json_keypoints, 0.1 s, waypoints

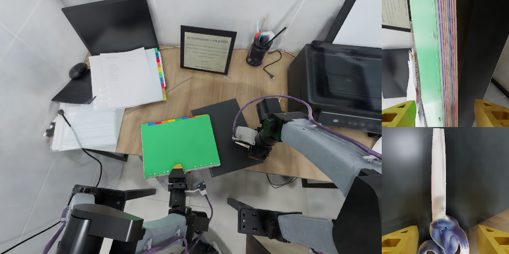R 259 -263 16, -1 0 -100, 97 -24 -1, 47. L 140 18 6, 94 10 -32, -31 -8 -95, 47. Camera 96 -63 628, 34 9 -94, 12 -99 -5
{"right": {"points": [259.4, -263.0, 136.3, 226.0, -255.3, 16.5, 291.2, -271.3, 16.1]}, "left": {"points": [27.0, 6.5, 44.2, 129.4, 15.3, -26.2, 150.6, 20.5, 37.3]}}

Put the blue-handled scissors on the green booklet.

{"right": {"points": [258.4, -263.4, 134.6, 224.9, -255.5, 14.9, 289.7, -271.9, 14.4]}, "left": {"points": [29.3, 7.2, 45.2, 131.8, 16.0, -25.1, 152.9, 21.2, 38.0]}}
